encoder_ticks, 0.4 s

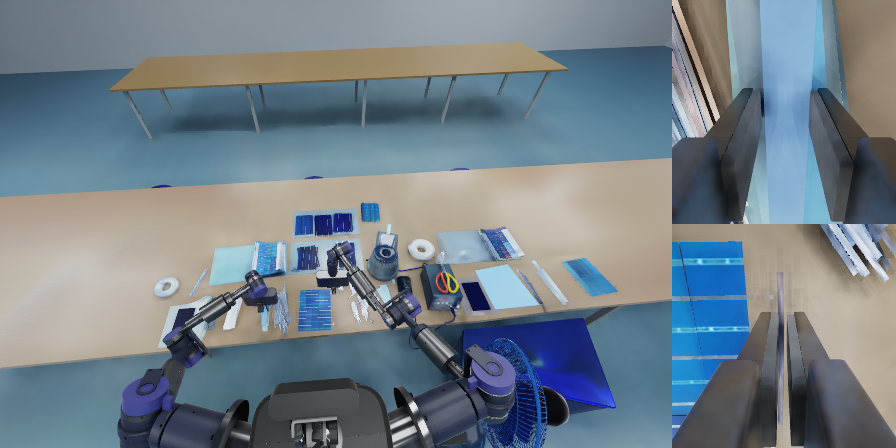R joints 159 -97 -103 -31 11 99 31, 584 -58 41, -1 -1 -100, -4 -100 1, 3. L joints 40 65 -36 -82 -52 98 122, 526 294 21, 0 3 -100, 0 100 3, 21. Camera -109 -42 1320, 67 -3 -74, -7 -100 -2
3853,940,876,1698,2176,3172,2404,3,2503,2793,1640,1117,1458,3166,3432,21

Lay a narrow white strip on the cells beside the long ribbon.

3855,935,876,1721,2177,3151,2402,0,2503,2793,1640,1117,1458,3166,3432,17
